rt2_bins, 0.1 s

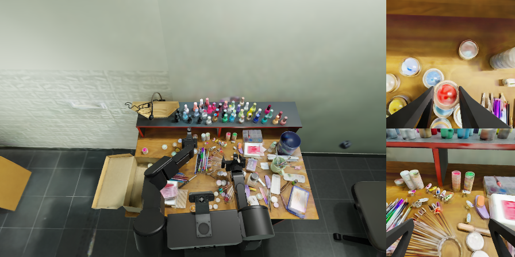R 447 -225 124, 93 1 -37, 1 -100 -1, 99. L 603 33 62, 54 -2 -84, -4 -100 0, 33. Camera -109 28 1403, 52 -2 -85, -6 -100 -2

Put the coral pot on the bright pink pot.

0 128 128 128 128 128 128 2 127 137 131 128 129 135 204
